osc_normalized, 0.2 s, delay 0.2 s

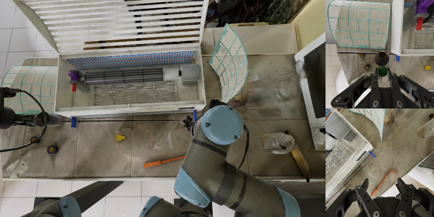R 337 -310 194, 0 0 -100, -68 -74 0, 87. L 390 331 167, 0 0 -100, 4 -100 0, 30. Camera 295 -217 852, 21 4 -98, 0 -100 -5

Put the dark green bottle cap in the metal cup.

[0.000, 0.000, 0.000, 0.000, 0.000, 0.000, -1.00, 0.087, 0.006, -0.111, 0.000, 0.000, 0.000, 0.99]
